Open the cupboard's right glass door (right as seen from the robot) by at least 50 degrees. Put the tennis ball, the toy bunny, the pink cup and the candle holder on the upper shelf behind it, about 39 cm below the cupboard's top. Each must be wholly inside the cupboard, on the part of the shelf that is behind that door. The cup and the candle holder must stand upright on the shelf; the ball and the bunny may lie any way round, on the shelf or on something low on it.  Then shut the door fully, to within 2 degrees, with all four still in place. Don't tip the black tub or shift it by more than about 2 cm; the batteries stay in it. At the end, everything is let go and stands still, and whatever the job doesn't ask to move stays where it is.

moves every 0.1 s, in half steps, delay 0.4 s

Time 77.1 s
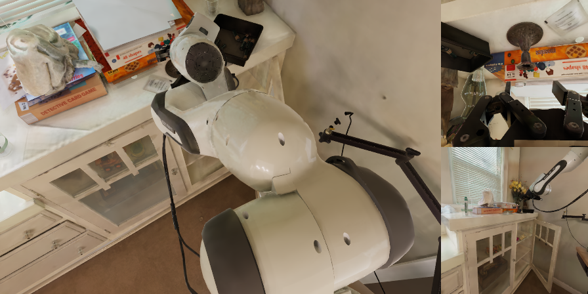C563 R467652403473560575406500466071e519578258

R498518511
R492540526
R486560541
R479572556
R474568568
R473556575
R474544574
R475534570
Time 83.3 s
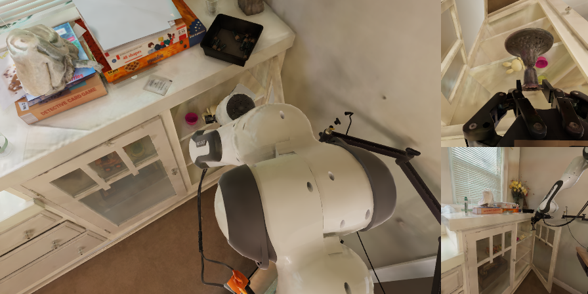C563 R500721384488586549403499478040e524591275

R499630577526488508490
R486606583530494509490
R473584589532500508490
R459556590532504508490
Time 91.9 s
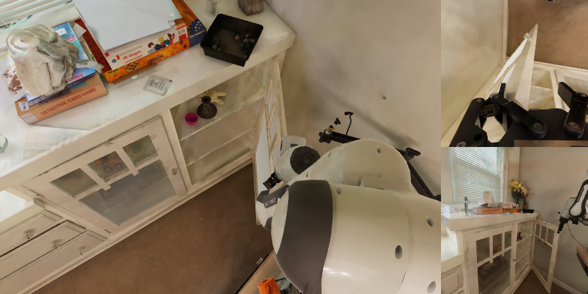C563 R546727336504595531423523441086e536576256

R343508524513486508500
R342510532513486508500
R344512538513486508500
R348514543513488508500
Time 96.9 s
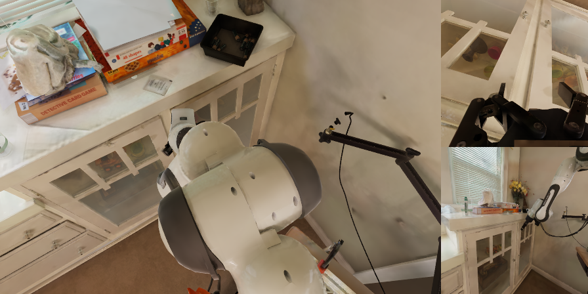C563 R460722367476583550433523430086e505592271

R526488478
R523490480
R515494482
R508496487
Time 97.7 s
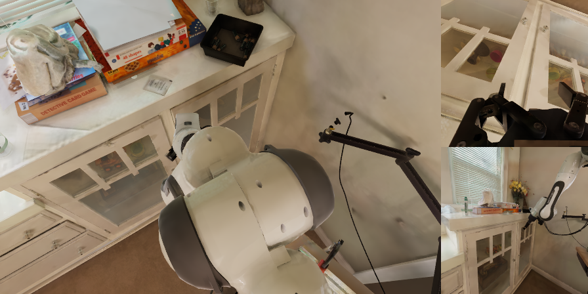C563 R464720363477583551433524430086e506588267

R497502505
R497504505
R497502505
R497502505
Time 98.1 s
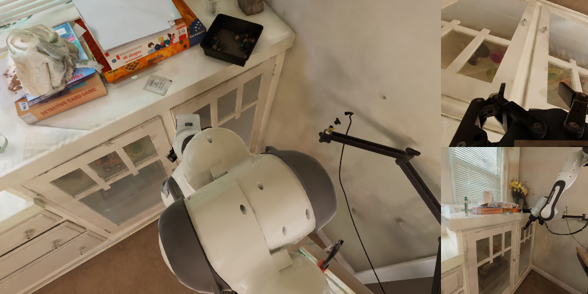C563 R465720362477583551432524430086e506587266

R497502505
R497502505
R497502505
R497504505
R497504503
R499504503
R499506503
R498504501
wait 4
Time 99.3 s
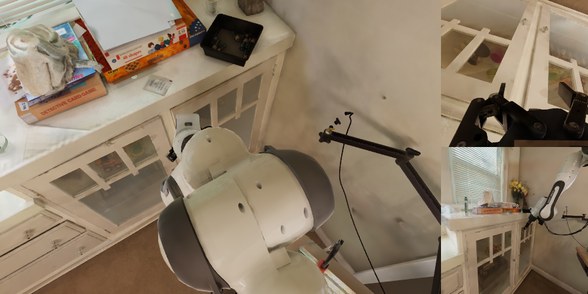C563 R464720363477583551432524430086e506588267

done
